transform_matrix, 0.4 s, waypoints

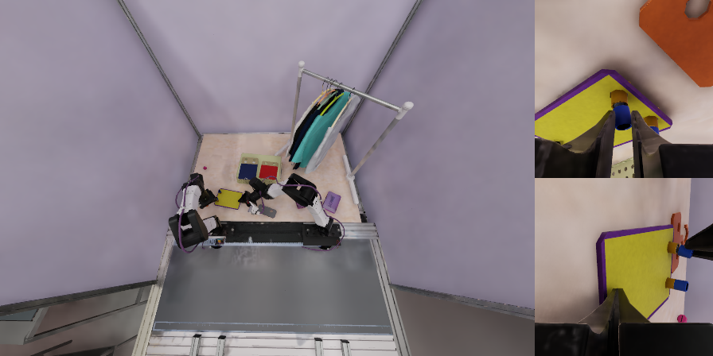R 173 189 19, -40 80 -43, 11 52 85, 0. L 174 346 54, 1 8 -100, 75 66 6, 16. Camera -164 -15 962, 47 3 -88, 1 -100 -3
right matrix: -0.907 0.115 -0.405 0.173 -0.294 0.516 0.804 0.189 0.301 0.849 -0.435 0.019; gripper: 0.000
left matrix: -0.660 0.751 0.007 0.174 0.750 0.657 0.076 0.346 0.053 0.055 -0.997 0.054; gripper: 0.016

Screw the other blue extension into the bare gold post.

right matrix: -0.905 0.132 -0.404 0.171 -0.277 0.539 0.795 0.186 0.323 0.832 -0.452 0.012
left matrix: -0.647 0.762 0.000 0.175 0.761 0.646 0.058 0.344 0.044 0.038 -0.998 0.053; gripper: 0.044
